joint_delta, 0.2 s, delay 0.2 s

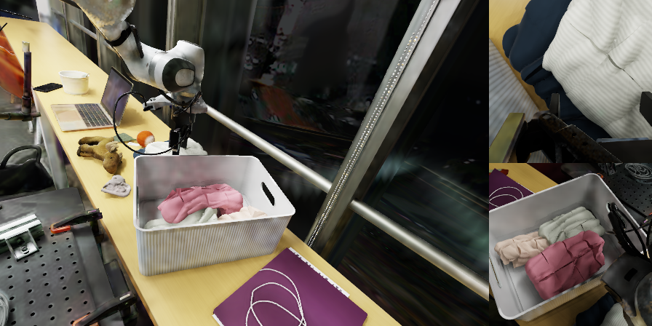R joints 23 41 0 -92 -2 131 68, 630 273 117, -2 -2 -100, 68 73 -3, 79. Camera 292 -411 548, 60 63 -49, 78 -58 21

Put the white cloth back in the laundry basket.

R494533505502500548482501
